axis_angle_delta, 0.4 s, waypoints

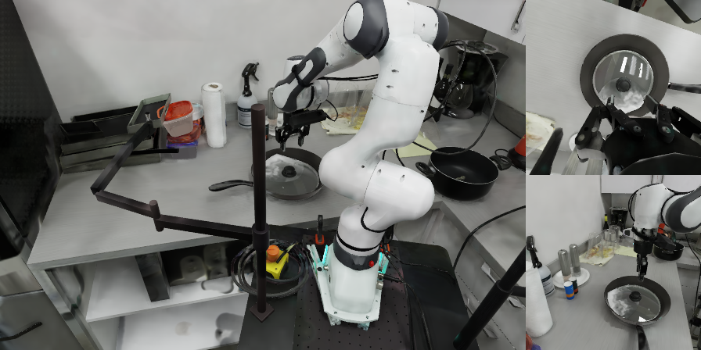R 462 213 168, -1 -1 -100, -58 82 0, 69. Camera -639 157 906, 77 12 -62, 15 -99 0

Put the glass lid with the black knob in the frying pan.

position: 0.1 0.1 0.1; rotation: 0.48 -0.88 0.02 0.5; gripper: 7.0
